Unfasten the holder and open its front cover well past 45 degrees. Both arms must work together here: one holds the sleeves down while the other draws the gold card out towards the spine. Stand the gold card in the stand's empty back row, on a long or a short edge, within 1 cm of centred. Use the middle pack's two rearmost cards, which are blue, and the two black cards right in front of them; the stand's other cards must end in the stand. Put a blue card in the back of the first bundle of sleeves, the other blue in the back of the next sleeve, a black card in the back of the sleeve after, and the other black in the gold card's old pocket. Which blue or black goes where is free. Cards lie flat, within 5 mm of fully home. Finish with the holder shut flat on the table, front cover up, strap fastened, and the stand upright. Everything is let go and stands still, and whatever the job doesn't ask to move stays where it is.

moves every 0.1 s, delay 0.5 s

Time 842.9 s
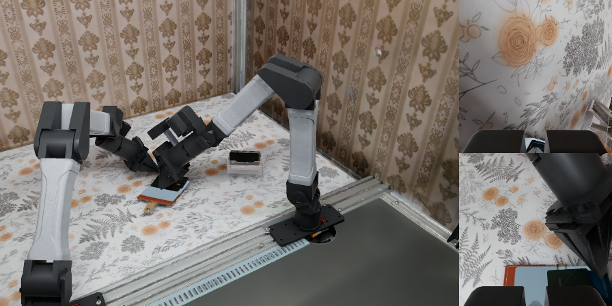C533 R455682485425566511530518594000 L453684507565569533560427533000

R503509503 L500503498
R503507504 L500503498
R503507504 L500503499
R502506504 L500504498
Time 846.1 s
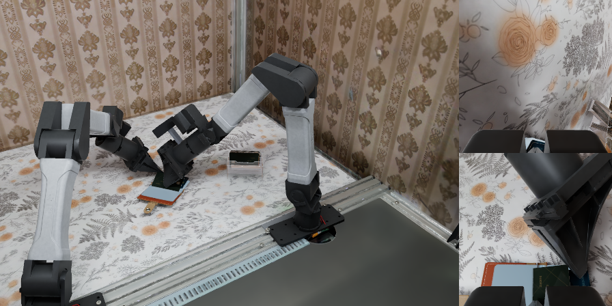C533 R457684492426566509528519594000 L453684507565569533560427533000

L500504498
L500503498
L500503498
R501500501 L500503499
R500499501 L500504498
R500498501501501501500 L500503499
R500497501 L500503498
R500496501 L500503498
R500495501 L500503498
R499493502502500502500 L500504498
R499492502502500502500 L500503498
R499491502502501503500 L500504498
R499490502502500503500 L500503499
R499489500 L500503498
R498487497501501502500 L500503498
R498486495 L500503499
R498484493501501501500 L500503498
R496483491 L500503498
R495482491501500502500 L500503498
R494482491500499503500 L500503498
R493482491500499504500 L500504498
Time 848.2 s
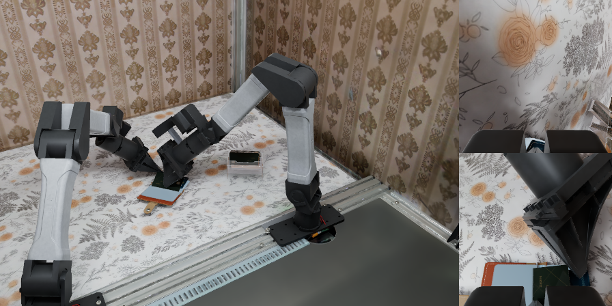C533 R457684492426567509528519594000 L453684507565569533560427533000

R492482492500499505500 L500504498
R492482492500499506500 L500503498
R492482492500498506500 L500503498
R492482492500498506500 L500503498
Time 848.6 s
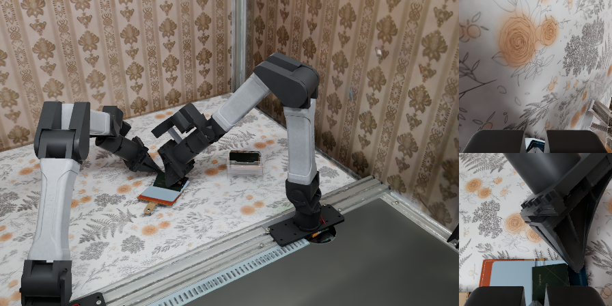C533 R459684492429569511530517594000 L453684507565569533560427533000

R493483492500498505500 L500504498
R494488493499498504500 L500504498
R496494496 L500503498
R498498498 L500503498
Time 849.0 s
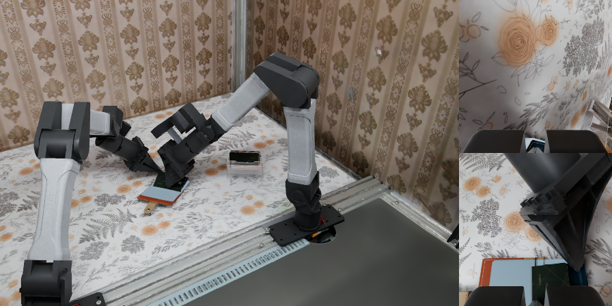C533 R459684491430570511531517594000 L453684507565569533560427533000

R498499498 L500503498
R498499498 L500503498
R498499498 L500503499
L500504498
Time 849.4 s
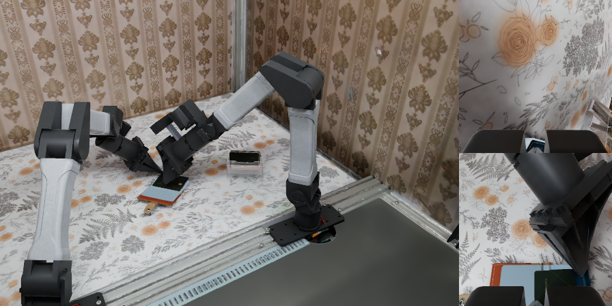C533 R457680490427567511530517594000 L453684507565569533560427533000

L500503498
L500503498
L500504498
R500499499507500498510 L500503498
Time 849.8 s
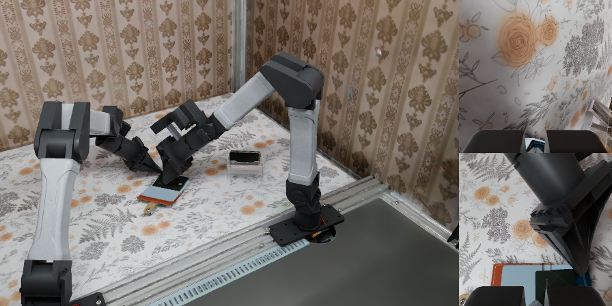C533 R457680490427567511530517594000 L453684507565569533560427533000

R500498498514500496510 L500504498
R502497499520501494509 L500503499
R505497503524503493500 L500503498
R509500507525504492500 L500503498
